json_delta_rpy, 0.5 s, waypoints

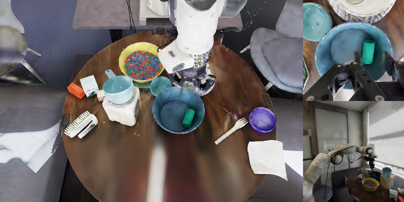R 737 57 132, 7 6 -100, 34 94 8, 42. Camera 1109 -60 798, -45 0 -89, -1 100 0

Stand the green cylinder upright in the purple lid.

{"arm": {"position": {"x": 30.6, "y": 13.2, "z": -59.5}, "rotation": {"roll": 1.1, "pitch": 0.4, "yaw": -1.0}}}
